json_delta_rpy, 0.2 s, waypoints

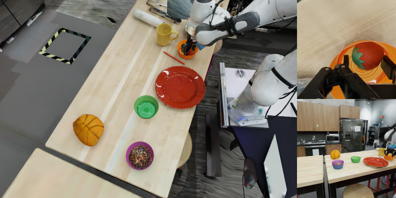R 309 -265 28, -1 -1 -100, 73 68 -1, 57. Camera 481 494 904, 4 -45 -89, -100 -7 -1

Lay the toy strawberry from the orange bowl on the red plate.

{"arm": {"position": {"x": -1.2, "y": 4.7, "z": -3.8}, "rotation": {"roll": 0.4, "pitch": -0.3, "yaw": -1.6}}}
